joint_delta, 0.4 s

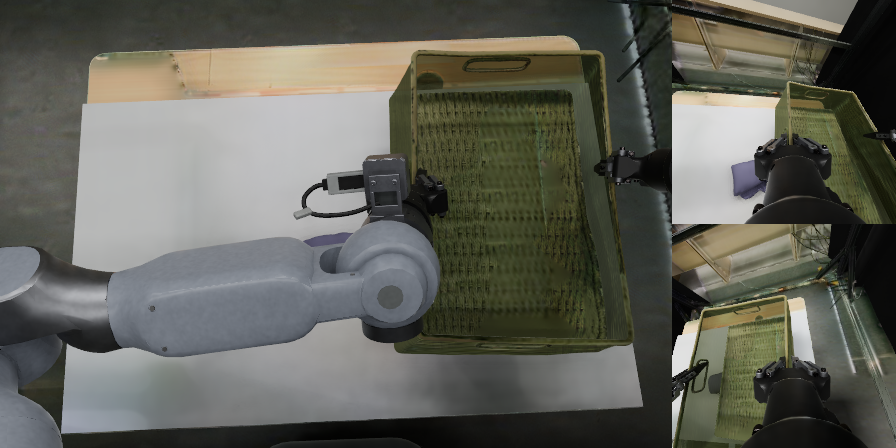R joints 5 11 -55 106 124 -38 29, 477 -340 183, 39 17 -91, -6 -98 -21, 14. L joints 8 -71 53 -107 -106 2 -79, 479 -100 191, 64 -22 -74, -7 -97 22, 11. Camera 117 15 1088, 32 -1 -95, -4 -100 0

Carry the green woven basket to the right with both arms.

R467510478419419505392486 L522435528596531480538489
